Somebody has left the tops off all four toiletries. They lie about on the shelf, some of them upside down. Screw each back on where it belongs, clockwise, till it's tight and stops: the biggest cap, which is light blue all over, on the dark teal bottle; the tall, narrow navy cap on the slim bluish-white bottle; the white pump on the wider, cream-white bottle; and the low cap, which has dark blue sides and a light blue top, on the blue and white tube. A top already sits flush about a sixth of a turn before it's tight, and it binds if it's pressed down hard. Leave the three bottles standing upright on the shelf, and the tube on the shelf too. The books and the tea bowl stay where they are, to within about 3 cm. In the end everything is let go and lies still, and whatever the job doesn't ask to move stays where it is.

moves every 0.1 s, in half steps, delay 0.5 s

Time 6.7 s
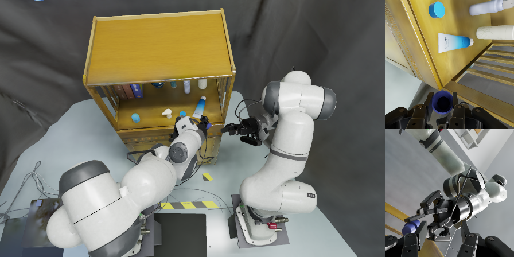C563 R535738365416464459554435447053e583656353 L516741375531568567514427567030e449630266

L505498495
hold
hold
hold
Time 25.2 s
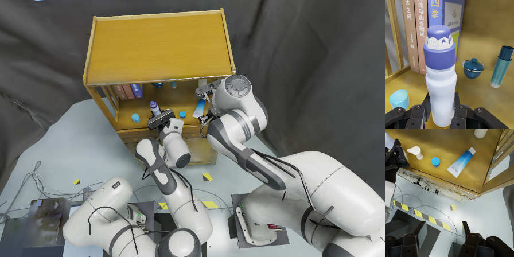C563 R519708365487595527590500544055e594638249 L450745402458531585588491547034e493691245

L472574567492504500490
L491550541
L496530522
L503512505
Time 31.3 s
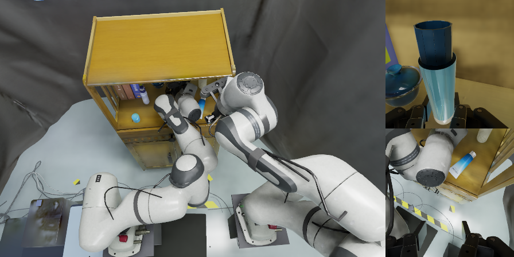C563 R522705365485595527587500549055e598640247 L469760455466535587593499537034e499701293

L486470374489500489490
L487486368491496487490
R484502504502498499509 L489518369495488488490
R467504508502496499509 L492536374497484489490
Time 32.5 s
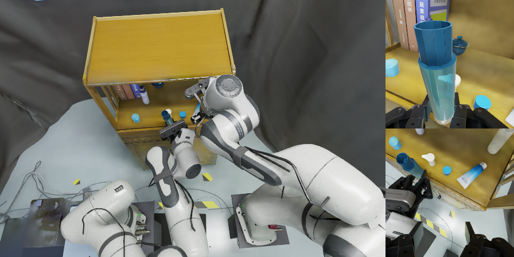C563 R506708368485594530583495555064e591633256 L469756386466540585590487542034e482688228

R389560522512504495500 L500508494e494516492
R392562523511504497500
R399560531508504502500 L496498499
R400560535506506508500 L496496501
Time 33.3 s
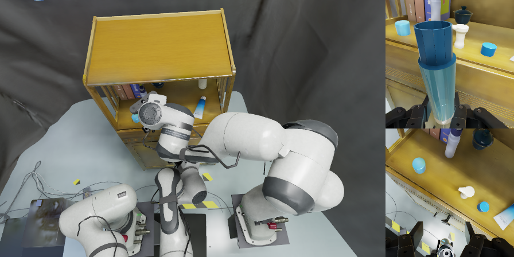C563 R458730375492589544581480556064e558626292 L474774367467543584591490541034e470695213

R436538547502506523500
R461524531500502516500
R483506510500502506500
R493500502
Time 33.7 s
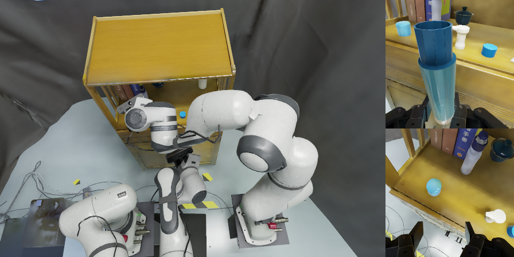C563 R438743384484586548585487551064e547632315 L474774367467543584591490541034e470695213

hold
hold
hold
hold
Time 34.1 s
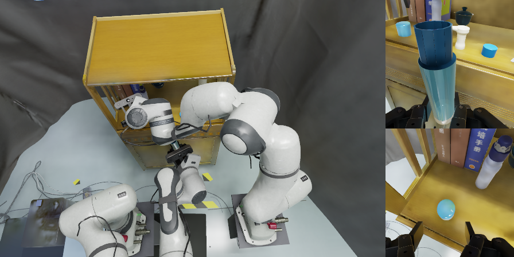C563 R426750392474583549588500548064e540640326 L474774367467542584591490541034e470695213

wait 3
R495516511
R492532521
R483560539
R475574547
R475560539
R480540528
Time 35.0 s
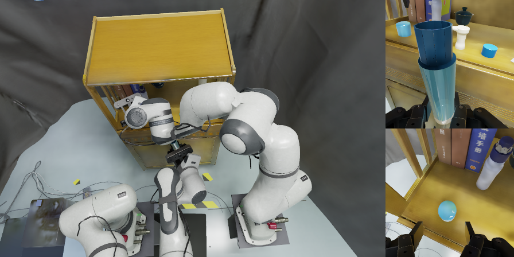C563 R426751392474583549588500547064e538643328 L474774367467542584591490541034e470695213

R490512514
R496508507
R499506504502500501460
R499502504502500501460
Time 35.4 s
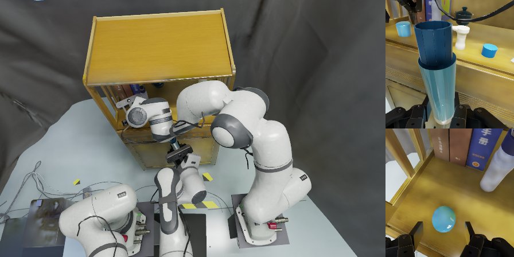C563 R423763399474584548588500547064e534649334 L474774367467542584591490541034e470695213

R498498501500500500460
R498500499500500500460
R500500500500500500460
R500502500500500500461
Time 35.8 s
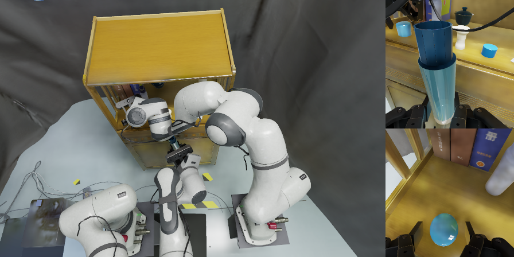C563 R422767402474583549588500547060e531653337 L474774367467542584591490541034e470695213

R500500500500500500461
hold
hold
hold
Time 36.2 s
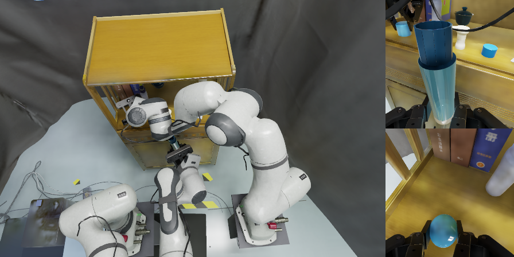C563 R421767402474583549588500548039e531653337 L474774367467542584591490541034e470695213

R509490490497494497490
R517480482493490494490
R542458457488476493490
R559442441486466492490
R572438430488458497490
R571442434493456502490
R564456440500456508490
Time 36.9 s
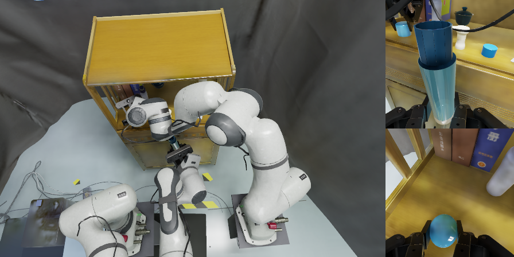C563 R422765401473585546586499551039e535651336 L474774367467542584591490541034e470695213

R561464450503460511490
R548472461504468509490
R540476465503474505490
R534476474501478502490
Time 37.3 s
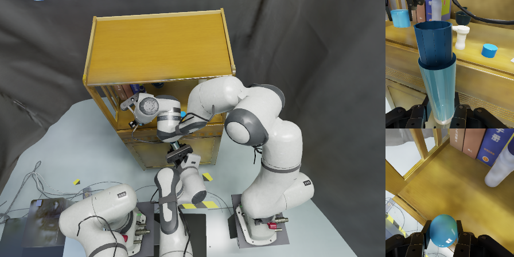C563 R432755391466588534572500570039e546641332 L474774367467542584591490541034e470695213

R534478474501480502490
R538480475501478502490
R538480473501478502490
R548476469501474498490
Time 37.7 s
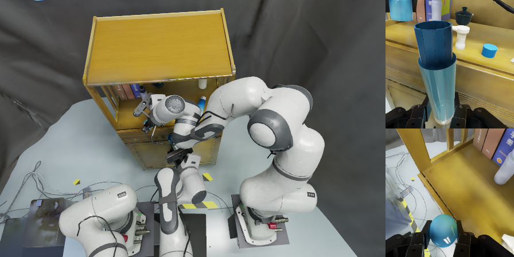C563 R443748382453584525551502586039e560634326 L474774367467542584591490541034e470695213

R557472465501472496490
R573464459500466494490
R587462455501462490490
R591476452499462487490
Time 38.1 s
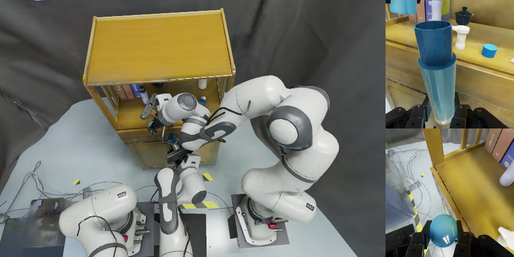C563 R450744377448583519537502593039e572633326 L474774367467542584591490541034e470695213

R590490456501464488490
R555514471500478492490
R524520488501492498490
R500514500
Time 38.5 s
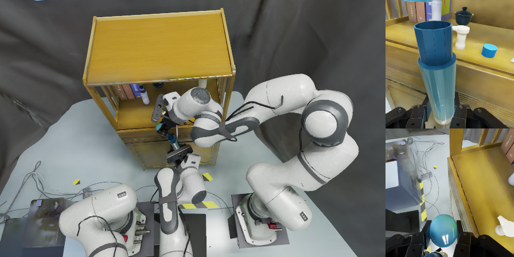C563 R464737369448585506512500599039e597640329 L474774367467542584591490541034e470695213

R497504497
hold
hold
hold
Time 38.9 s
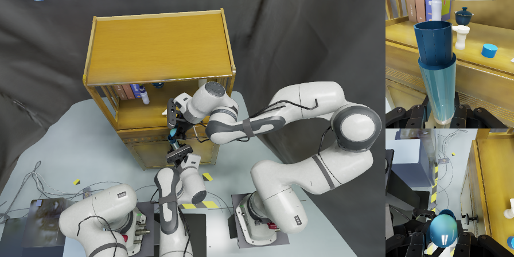C563 R477738363453588498496500600039e614648328 L474774367467542584591490541034e470695213

hold
hold
hold
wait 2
R496502501
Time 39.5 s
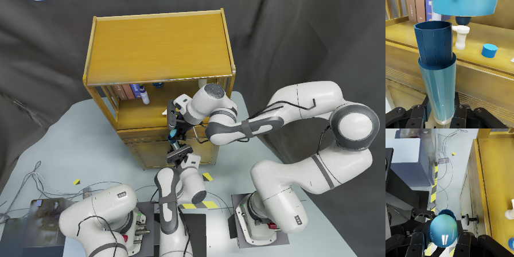C563 R476739363452588498496500600039e613647328 L474774367467542584591490541034e470695213

R492502500
R485502500
R481502501
R485502502
R485502500
R485502500
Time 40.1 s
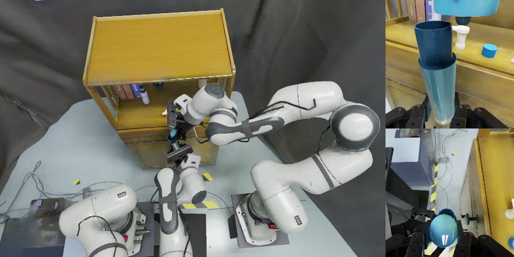C563 R476739363453588498495499600039e613647328 L474774367467542584591490541034e470695213

R482504499501500498490
R483506502
R483508502
R489508501
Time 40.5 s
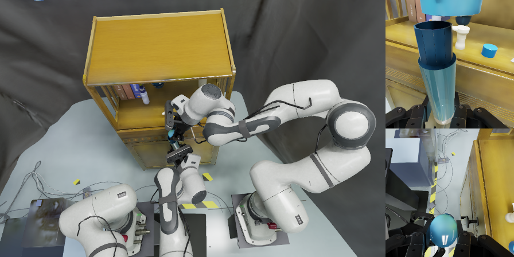C563 R474739363453588499495499600039e610646329 L474774367467542584591490541034e470695213

R494512500
R498514501
R498516501
R498516499
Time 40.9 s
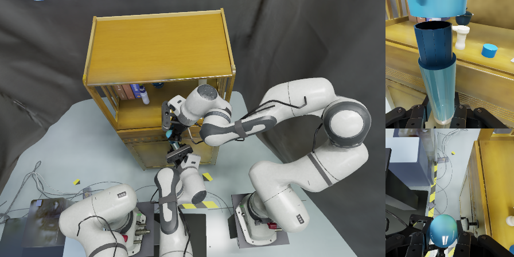C563 R471740363454589499495499600039e607645330 L474774367467542584591490541034e470695213

R498516499
R498514499
R500516500
R500516500
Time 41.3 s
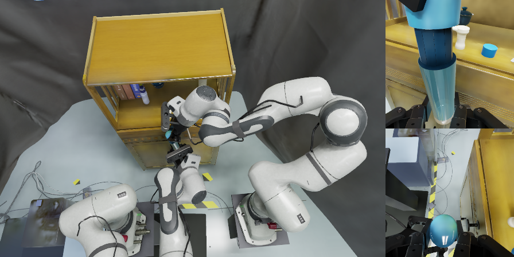C563 R471742363454589499496499600039e605644331 L474774367467543584591490541034e470695213

R501512498
R498510499
R498512499
R498512499
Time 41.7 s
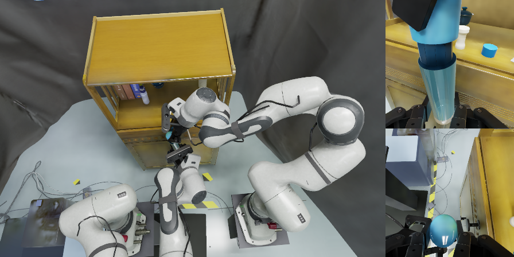C563 R471745363454589499495499600039e604644331 L474774367467543584591490541034e470695213

R498508499
hold
hold
hold
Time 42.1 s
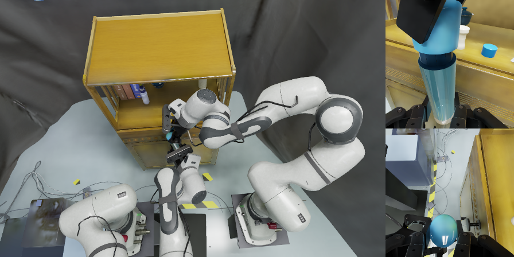C563 R471747363454589499495499600039e603644332 L474774367467543584591490541034e470695213

hold
hold
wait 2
R501500498501500498518
R501498498499500496518
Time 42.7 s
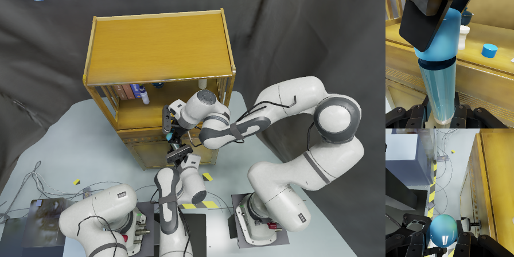C563 R471748363454589499495499600039e602643332 L474774367467543584591490541034e470695213

R501498498500494484518
R501498502503488474510
R501496504506474460500
R501498502508462453500
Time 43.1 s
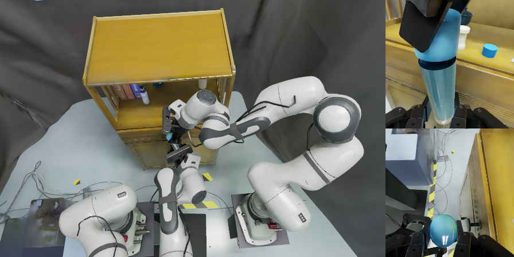C563 R471748363454589499495499600039e601643332 L474774367467543584591490541034e470695213

R501496502508448453500
R499498504509438457500
R505502503505436464500
R504500507505436472500
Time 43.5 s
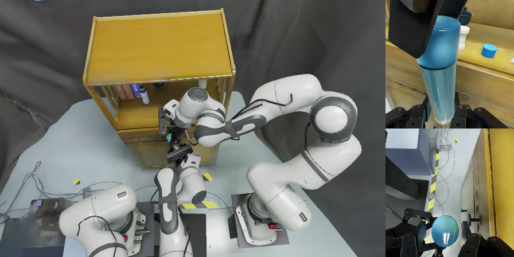C563 R471748363469595498485497599056e595641333 L474774367467542584591490541034e470695213

R502498509502456484500
R505502505501474490500
R505502503499488496500
R503500503
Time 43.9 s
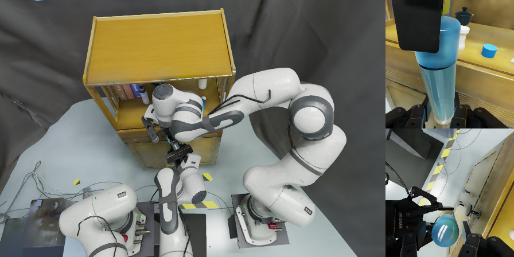C563 R471748362498600498449500586056e581639335 L474774367467542584591490541034e470695213

R503498503
R504500501
hold
hold
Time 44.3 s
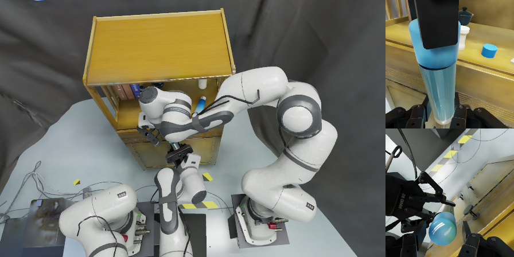C563 R471748363510600501426506567056e574639336 L474774367467542584591490541034e470695213

hold
hold
hold
hold
R501506502500500500460
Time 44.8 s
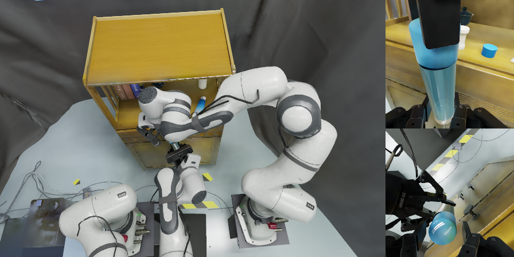C563 R471748363510600501426506567056e574639337 L474774367467542584591490541034e470695213

R503514503500500500460
R501516502500500500460
R498512499502500501460
R498506499502500501462
R500504500506546502462 L502496501
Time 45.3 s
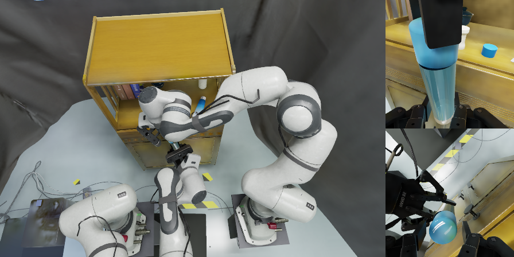C563 R472748363510600501426506567052e574640337 L474774367467542584591490541034e470695213

R500504500510592503462 L502496501
R500508500512606501490
R498508499512606501490
R498508499510606503490
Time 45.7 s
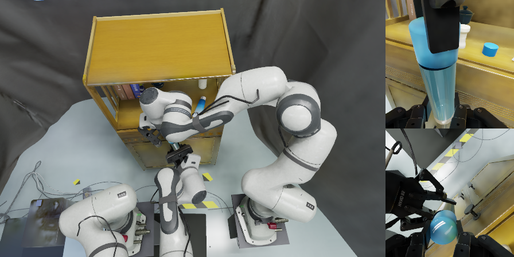C563 R472750363510599502426506567039e573639335 L474774367466543584590490541034e470695213

R498510499510606503490
R499508498512606501490
R501510498512606501490
R500500500500500500490
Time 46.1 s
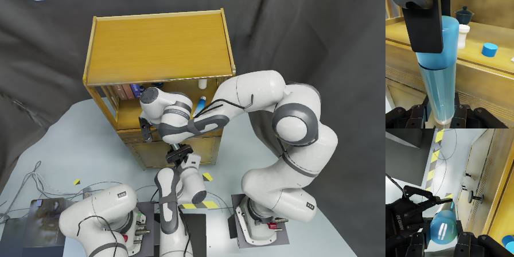C563 R472750363510599502481500598039e569634328 L474774367467543584591490541034e470695213

R500500500500500500490
R502498501500516500490
R502500501502512501490
hold
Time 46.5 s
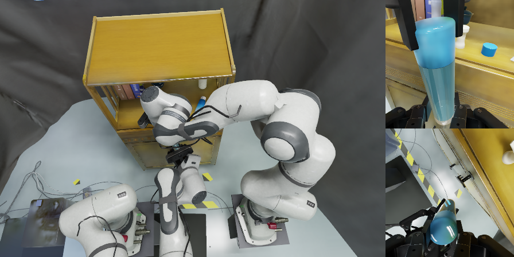C563 R472750363511599502564492576039e562630317 L474774367467543584591490541034e470695213

Re507502512 L500504500
Re509504513 L500504500
L500504500
hold
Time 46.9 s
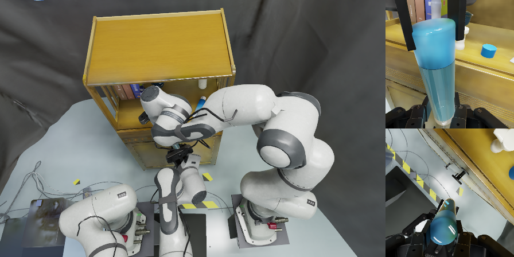C563 R472749364511599502564491576039e560629314 L474773367467542584591490541034e470695213

hold
hold
hold
hold
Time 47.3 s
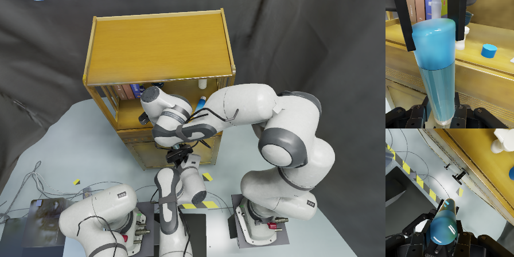C563 R472750364510599502564492576039e560629314 L474773367467542584591490541034e470695213

R501500498500500500522
R501498498500500500522
R498486499500500500518
R495472505500500500510
R480454522505506503500
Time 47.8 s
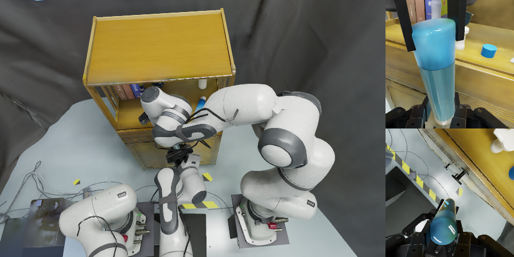C563 R473750364511599502564492576039e560629314 L474773367467542584591490541034e470695213

R465446538510510509500
R469484568520520520500 L494498498499498502490
R483526589526526528500 L490498499
R510556596531528531500 L460492502499488502490
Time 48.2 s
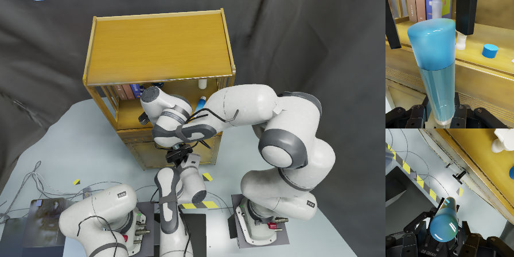C563 R472748363510599502564492576056e560628313 L474774367466542584590490541034e470695213

R523552585532528529500 L435488503499480504490
R551536582530526527500 L397476512497470505490
R570532579529524524500 L382468522495466505490e533488532
R576522564522518520500 L391454552485468500490e566460571
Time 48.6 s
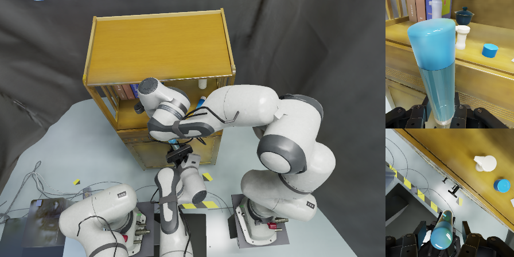C563 R467743376499599513575492565056e560628311 L473774367465542584590491542034e470695213

R564516546517512515500 L421448572479476494490
R540504527508508508500 L436448591481490495490
R524500517507504504500 L432452598487502501490
R505498505 L425472588501512511490
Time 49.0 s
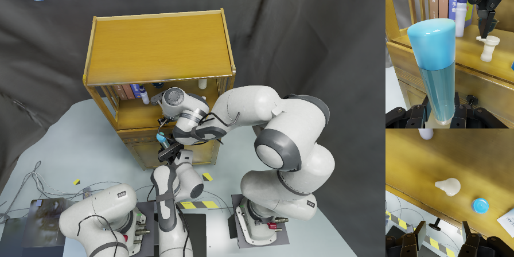C563 R477752394485593535588496547056e561628312 L453769369448542575580494559034e475691219

L418486575507514519490
L421510572512506516490
L430526575514498508490
L463534561508494500490
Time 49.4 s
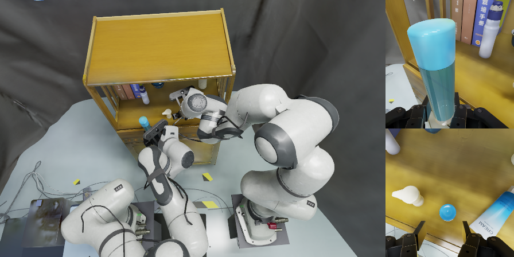C563 R487754400481589542591499541056e563628312 L437759386442551564574500567034e488684239

L483528541504492499490
L498512514502494499490
L503506505502496499490
L498500501502498499517
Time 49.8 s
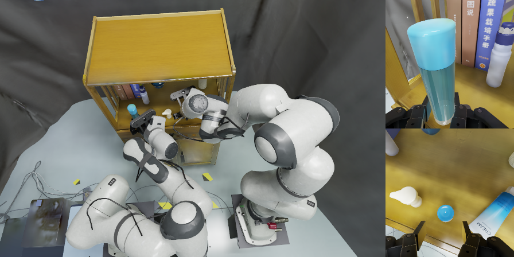C563 R487754401481588543591499541056e563628312 L422758398441541569577503564034e497686259

L495500503500498500517
L499500502500500500517
L499500502500500500512
hold
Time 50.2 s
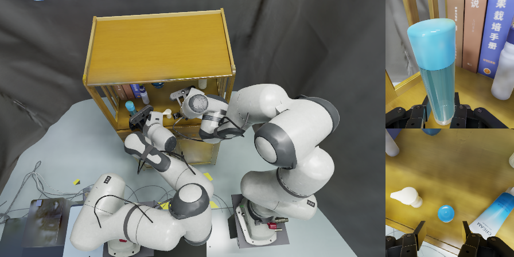C563 R487754401481588543591499541056e563628312 L419763405438540568574501567034e500692271

hold
hold
hold
hold
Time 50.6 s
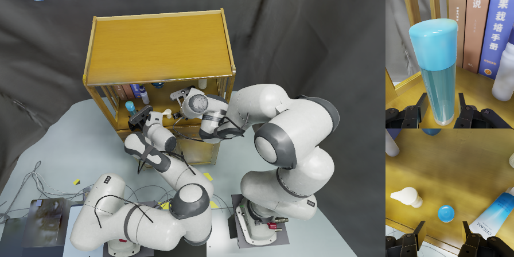C563 R487754401481588544591499541056e563628312 L418763405438540568574500567051e500693271

R499508502
R498516506
R493536517
R491550527
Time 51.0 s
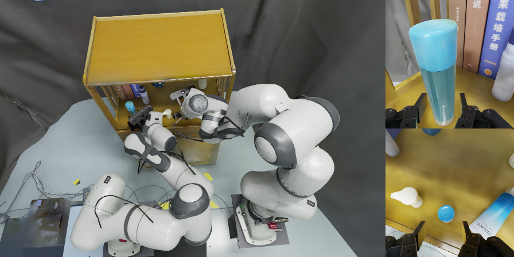C563 R487754401481588544591499541056e563628312 L418763405438540568574500567051e500693271

R488558530
R486554529
R489532520
R493518512
